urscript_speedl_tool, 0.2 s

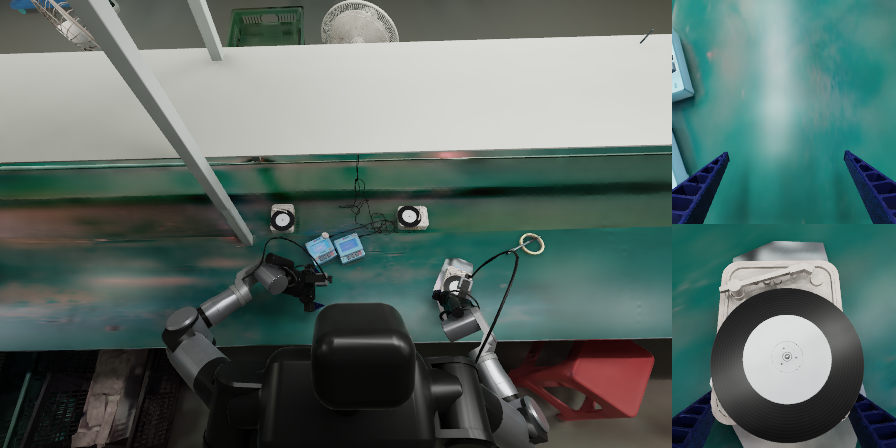R 429 1225 269, 22 81 54, 92 1 -39, 97. L -73 1176 276, 59 81 1, 3 0 -100, 103. Camera 1254, -2 90 43, 100 2 0

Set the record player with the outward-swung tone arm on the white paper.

speedl(in_tool([-0.006, 0.000, 0.009, -0.01, 0.00, 0.03]), a=5) # right
rq_move(0) # right
speedl(in_tool([0.000, 0.000, 0.000, 0.00, 0.00, 0.00]), a=5) # left
rq_move(0) # left
